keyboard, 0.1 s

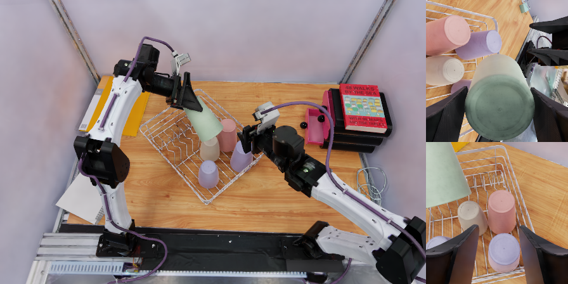R 100 703 465, -50 23 83, 86 1 51, 47. L -62 672 535, 89 45 4, 39 -73 -56, 69. Camera 974, -1 86 52, 100 1 0

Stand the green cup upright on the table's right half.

R> a6 i1 q2 x1 L> d3 f2 w6 k3 q2 l2 x41
